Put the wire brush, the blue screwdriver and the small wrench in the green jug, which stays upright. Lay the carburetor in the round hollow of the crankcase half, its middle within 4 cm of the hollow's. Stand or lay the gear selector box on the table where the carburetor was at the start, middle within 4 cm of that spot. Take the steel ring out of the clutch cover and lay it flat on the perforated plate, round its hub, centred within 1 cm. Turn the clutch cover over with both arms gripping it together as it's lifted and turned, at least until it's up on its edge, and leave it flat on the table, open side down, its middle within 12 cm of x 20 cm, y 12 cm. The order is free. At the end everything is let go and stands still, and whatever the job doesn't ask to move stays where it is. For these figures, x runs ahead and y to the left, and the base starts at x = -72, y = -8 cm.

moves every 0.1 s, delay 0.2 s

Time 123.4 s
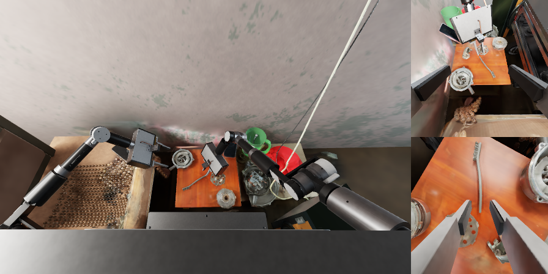C559 R500738339464591478448500585025e567626289 L458688340571571501501500400082e366639259 E500558

R500508500
R500506500
R500505500
R500505500
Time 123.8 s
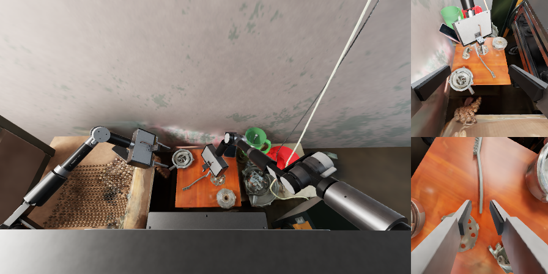C559 R501741339464591478448500585025e564621293 L458688340571571501501500400082e366639259 E500558

R500504500
R500503500
R500503500
R500505501
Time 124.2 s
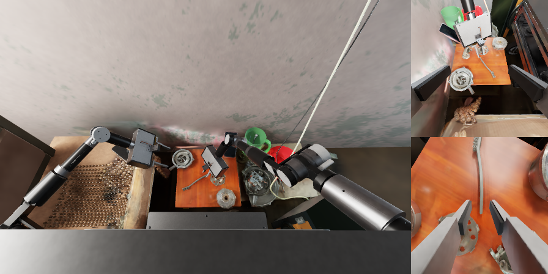C559 R501742339464591479448500586025e561618295 L458688340571571501501500400082e366639259 E500558

R500505500
R500506500
R500505500
R500506500
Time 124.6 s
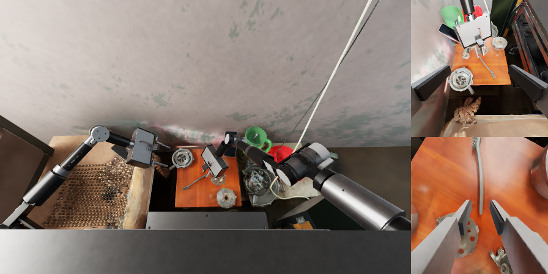C558 R496745340464591479448500586025e556620296 L454689341571571501501500400082e361641261 E500558

R500505500
R500505501
R500505500 L500498500
R500505500
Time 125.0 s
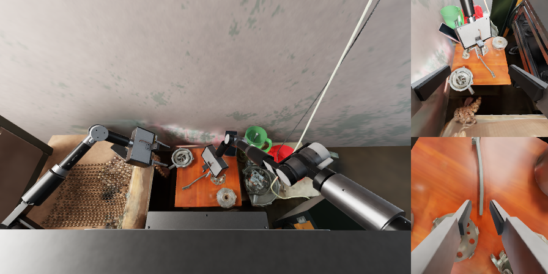C558 R496745340464591479448500586025e556619296 L454687341571571501501500400082e360641261 E500558

R500502500
hold
hold
hold
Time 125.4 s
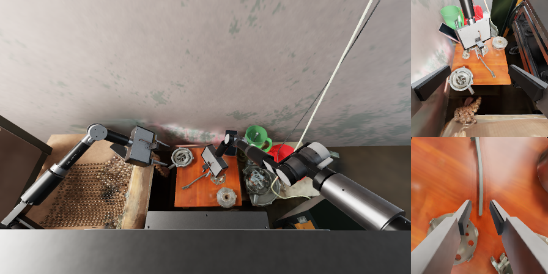C558 R499744337464591479449500586025e558619293 L456685338571571501501500400082e363640258 E500558

hold
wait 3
R500503499
R500505499
R500505499
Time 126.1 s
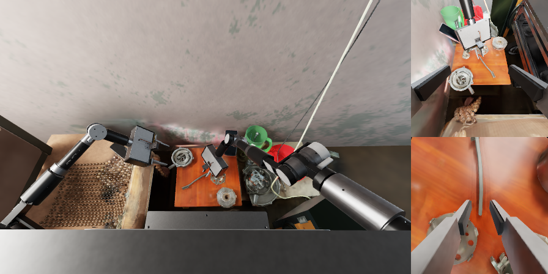C558 R499744337464591479449500586025e558619293 L456685338571571501501500400082e362640258 E500558

R499505499
R499505499
R500505500
R500505501
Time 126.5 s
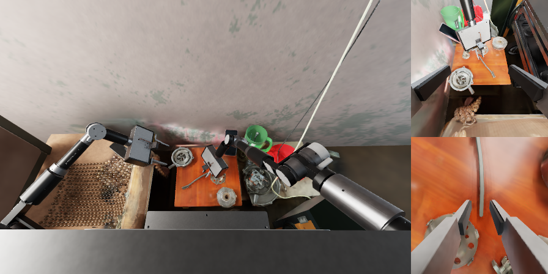C558 R499745336464591479449499586025e558619292 L456684338571571501501500400082e362640258 E500558

R500503500500501500475
R500502500500501500475
R500500500500500500495
R500500500500500500495
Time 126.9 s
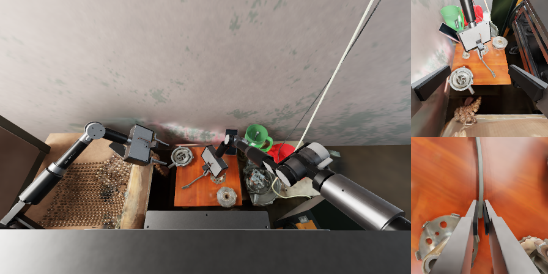C558 R498741338464591478448500586005e558616295 L455679339571571501501500400082e362637260 E500558

R500500500500500500495
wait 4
R499499501e501501500
R497494504e504505498
R494488507500501502495e508510495
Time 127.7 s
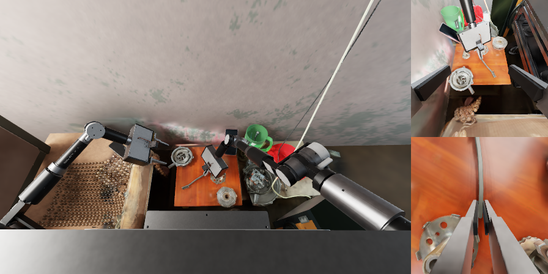C558 R498741338464591478448500585005e558616294 L455679339571571501501500400082e362636260 E500558

R494484508500500502495e513514493
R495478507499500502495e516517491
R499476506e519520489
R501473503e519522484
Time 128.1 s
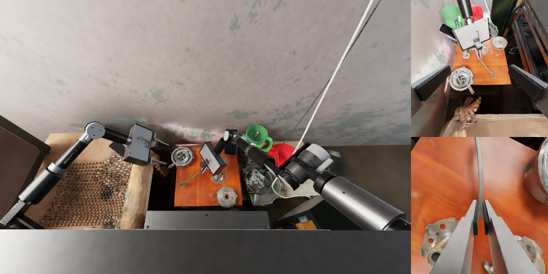C558 R494734341461589478448499586005e562621292 L455679339571571501501500400082e362637260 E500558

R500471501e519521484
R505473496e518518485
R507476493501500498495e517515486
R507480492e514512488
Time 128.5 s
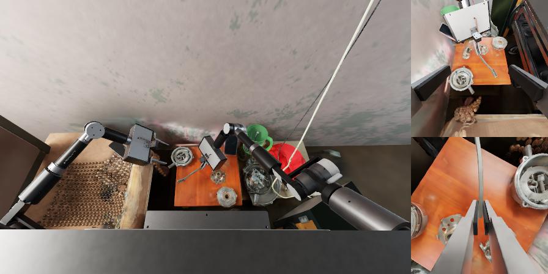C558 R494721340461589477448499585005e569628286 L455678339571571501501500400082e361637260 E500558

R507485493501500498495e511509490
R505492496e506505494
R501498499e502501498
hold
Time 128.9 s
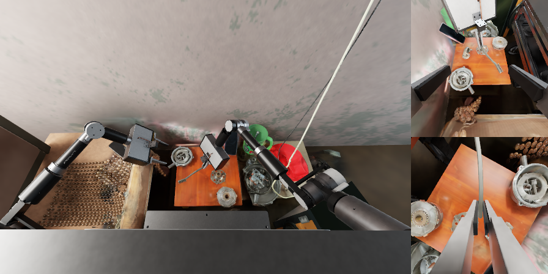C558 R497713338463591479448499586005e574632282 L455678339571571501501500400082e361637260 E500558

hold
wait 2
R503500502502499499495e501501500
R512501510506496497495e504503499
R524501522511494494495e508504498
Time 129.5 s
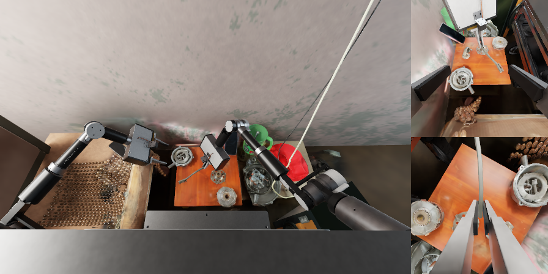C558 R497714338464591479448499585005e575633282 L455678339571571501501500400082e361637260 E500558

R534498532516492491495e511506496
R544492541521490488495e515507495
R551486547524489485495e517508493
R560477553526488482495e519508493
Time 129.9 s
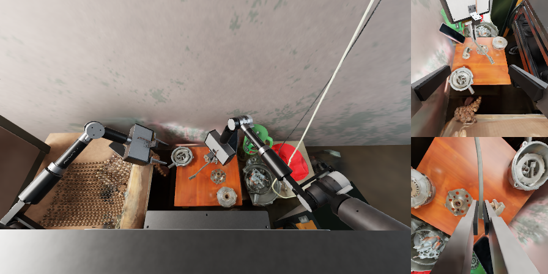C558 R511712351479598498437488577005e579635280 L455678339571571501501500400082e361637260 E500558

R564466554526489480495e520508493
R567455553526491479495e520508492
R566445548525492478495e520507491
R563439541523494478495e519506492
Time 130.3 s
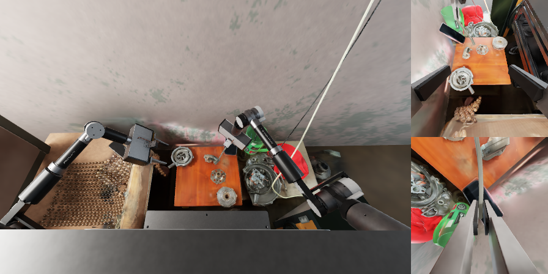C558 R539698374506593535420483558005e587638277 L455678339571571501501500400082e361637260 E500558

R558437533521496479495e518506492
R551439524519497481495e516505492
R541446515515499484495e514504493
R530458508511500488495e510503496
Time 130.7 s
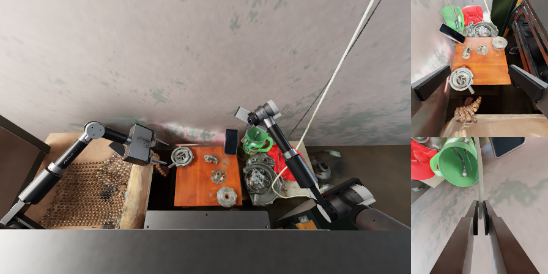C558 R561675388526574561413491548005e593640274 L455678339571571501501500400082e361637260 E500558

R517475504506500493495e506502497
R506492501502500497495e502501499
hold
hold
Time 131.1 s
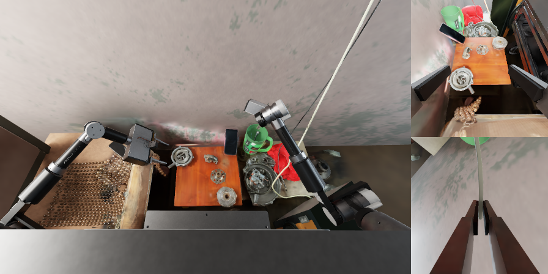C558 R572659392536560571412498547005e597641272 L455678339571571501501500400082e361637260 E500558

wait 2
R500510501e500501498
R499534505e498503494
R500562507500501500495e495505491
R500582503e494506488
R500588495e494506488
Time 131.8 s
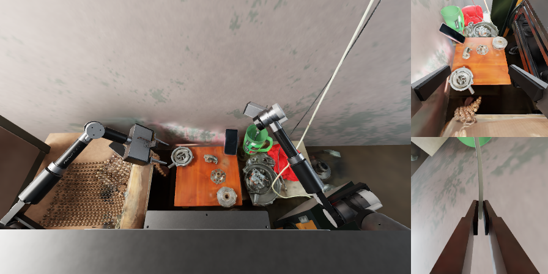C558 R573673395537559571412497548005e597642270 L455678339571571501501500400082e361637260 E500558

R501577490e495505489
R501550491498499500495e496503493
R500520495e499502496
R500504498
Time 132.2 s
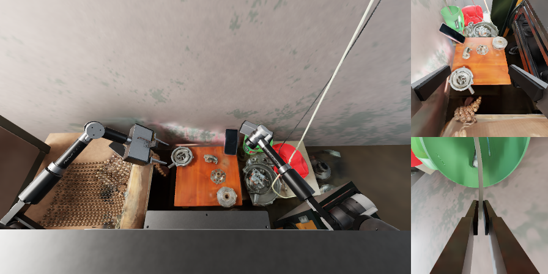C558 R573704392537561570412498548005e595644267 L455678339571571501501500400082e361637260 E500558

hold
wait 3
R499507500
R500513500
R500515500
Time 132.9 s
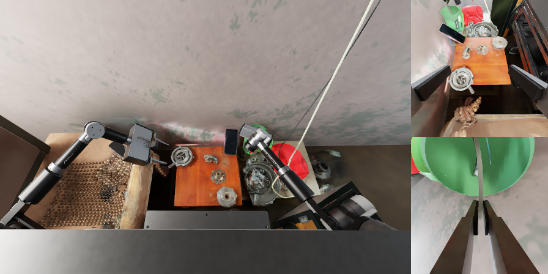C558 R573705392537561571412498548005e594644266 L455678339571571501501500400082e361637260 E500558

R500514500
R500514500
R500511500
R500511500
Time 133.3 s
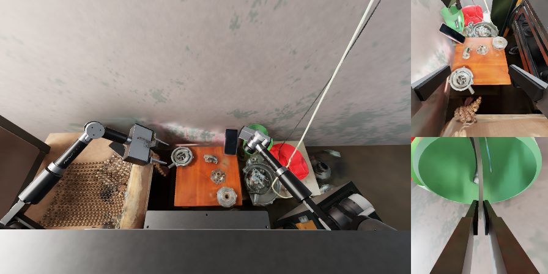C558 R573710391537561570412498548005e593644267 L455678339571571501501500400082e361637260 E500558

R500513500
R500515500
R500515500
R500512500
